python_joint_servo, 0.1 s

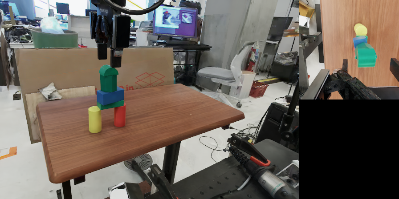R joints 6 8 13 -125 -4 134 108, 526 178 174, 2 0 -100, 100 8 2, 67. Camera 115 317 268, 78 -49 -39, -50 -86 8
arm.servo_j([0.108, 0.143, 0.224, -2.182, -0.078, 2.337, 1.877])
arm.gripper.move(0.067)

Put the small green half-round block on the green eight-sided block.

arm.servo_j([0.104, 0.061, 0.228, -2.116, -0.036, 2.175, 1.847])
arm.gripper.move(0.083)
